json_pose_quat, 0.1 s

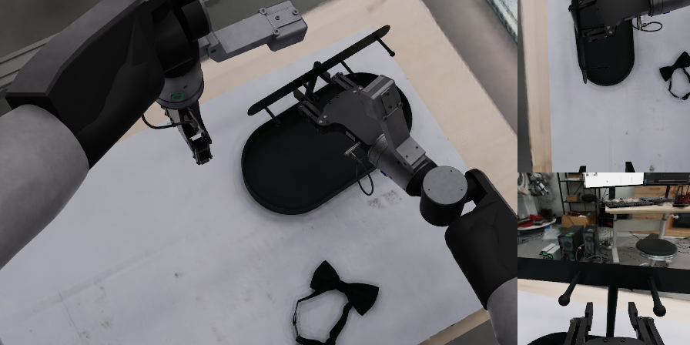R 625 -71 121, 81 55 -19, 56 -83 -3, 44. L 502 118 283, 0 0 -100, -93 -37 0, 49. Camera 114 84 1173, 34 -5 -94, -14 -99 0
{"right": {"position": [0.625, -0.071, 0.121], "rotation": [0.198, -0.740, -0.213, -0.606], "gripper": 0.044}, "left": {"position": [0.502, 0.118, 0.283], "rotation": [0.001, -0.829, 0.559, 0.000], "gripper": 0.049}}

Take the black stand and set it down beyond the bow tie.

{"right": {"position": [0.602, -0.087, 0.127], "gripper": 0.060}, "left": {"rotation": [0.002, -0.829, 0.559, 0.001], "gripper": 0.050}}
